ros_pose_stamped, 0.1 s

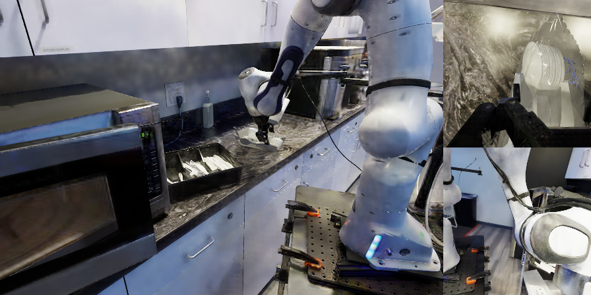R 325 -458 65, -27 -40 -88, 24 85 -46, 59. Camera 232 618 497, 26 -87 -41, -96 -28 -1
pose: {position: {x: 0.3247, y: -0.4584, z: 0.0652}, orientation: {x: -0.150, y: -0.957, z: 0.225, w: 0.106}}
gripper: {position: 0.0592}

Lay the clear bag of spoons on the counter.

pose: {position: {x: 0.3256, y: -0.4588, z: 0.0632}, orientation: {x: -0.151, y: -0.956, z: 0.227, w: 0.104}}
gripper: {position: 0.0194}
